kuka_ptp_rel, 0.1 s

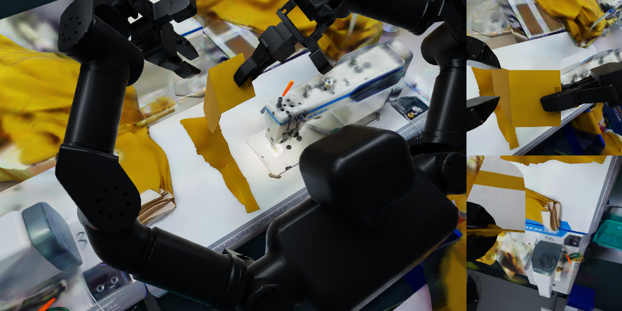R joints 54 -133 -77 -91 -13 -49 42, 425 -10 414, 12 75 -65, -19 66 73, 5. L joints 45 144 72 -76 58 13 -83, 491 80 458, -2 -58 -81, -89 38 -25, 37. Camera -87 334 1053, 45 -28 -85, -53 -85 0

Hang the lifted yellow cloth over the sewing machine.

R: GRIP(0.0)
L: PTP_REL {A1 -0.11, A2 -0.17, A3 -0.01, A4 0.26, A5 -0.03, A6 -0.12, A7 -0.16}
L: GRIP(37.6)
